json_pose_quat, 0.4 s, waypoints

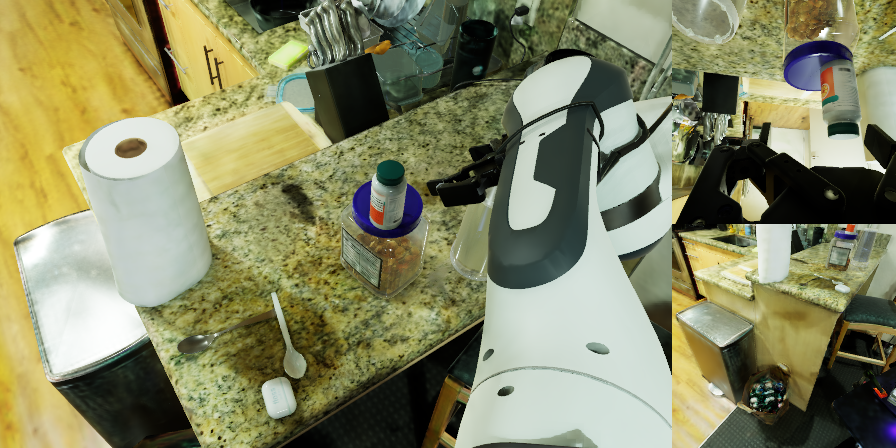R 678 -197 290, 58 50 -64, -66 76 -1, 88. Camera 150 -5 825, 64 -4 -77, -7 -100 0
{"arm": {"position": [0.678, -0.197, 0.290], "rotation": [0.396, -0.318, 0.849, 0.145], "gripper": 0.088}}

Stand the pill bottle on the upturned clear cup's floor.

{"arm": {"position": [0.658, -0.154, 0.295], "rotation": [0.322, -0.334, 0.878, 0.121]}}
